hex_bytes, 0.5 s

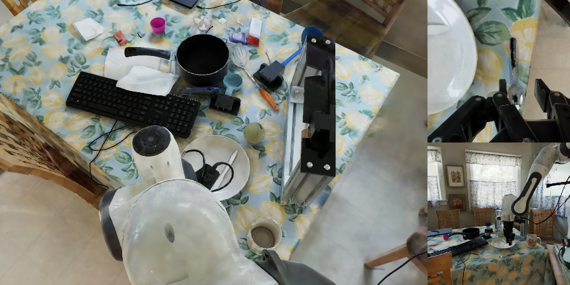R -107 866 268, 2 100 -1, -51 0 -86, 33. Camera 971, 0 89 45, 100 0 0

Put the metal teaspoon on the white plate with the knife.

7DA8309648037F47A1984
